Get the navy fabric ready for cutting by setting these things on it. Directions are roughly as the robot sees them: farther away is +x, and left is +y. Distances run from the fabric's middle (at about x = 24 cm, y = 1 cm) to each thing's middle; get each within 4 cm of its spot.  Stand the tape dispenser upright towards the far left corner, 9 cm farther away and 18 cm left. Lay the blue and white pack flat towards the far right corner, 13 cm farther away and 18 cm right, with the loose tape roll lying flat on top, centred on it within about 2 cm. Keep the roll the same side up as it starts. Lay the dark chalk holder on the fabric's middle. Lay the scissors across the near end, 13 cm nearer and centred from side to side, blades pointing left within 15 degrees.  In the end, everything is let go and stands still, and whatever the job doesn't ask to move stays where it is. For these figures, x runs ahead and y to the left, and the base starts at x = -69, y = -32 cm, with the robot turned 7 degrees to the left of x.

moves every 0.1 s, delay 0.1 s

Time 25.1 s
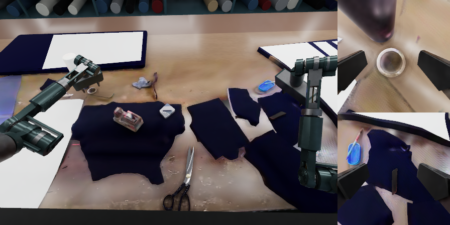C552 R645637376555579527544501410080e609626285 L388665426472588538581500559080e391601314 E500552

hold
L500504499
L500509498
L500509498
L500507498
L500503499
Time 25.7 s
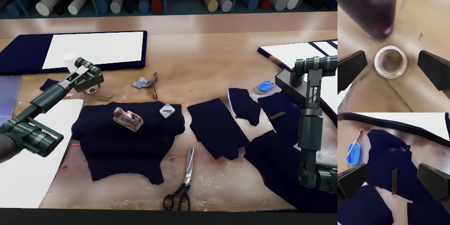C552 R645637376555579527544501410080e609626285 L388668425473588539581499559080e391601313 E500552

hold
hold
hold
L500499500500501499460
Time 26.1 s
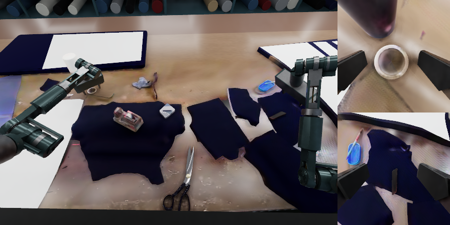C552 R645637376555579527544501410080e609626285 L388668425473588539581499559080e391602313 E500552

L500499500500501499460
L500500500500500500460
L500499500500500500460
L500499500500500500460
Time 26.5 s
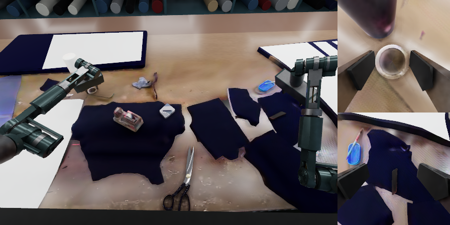C552 R645637376555579527544501410080e609626285 L388668425473588539581499559052e391602313 E500552

L500499500500500500460
L501490499
L502481499
L518478494500502500490
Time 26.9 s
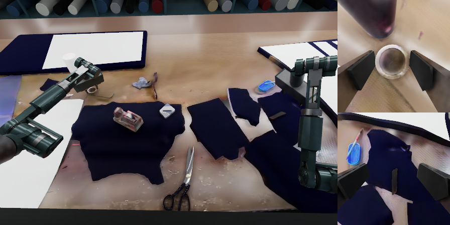C552 R645637376555579527544501410080e609626285 L389665424473588538581499559052e391603312 E500552

L534476489500503500490
L548483485500504500490
L557491481500505500490
L560496479501506500490
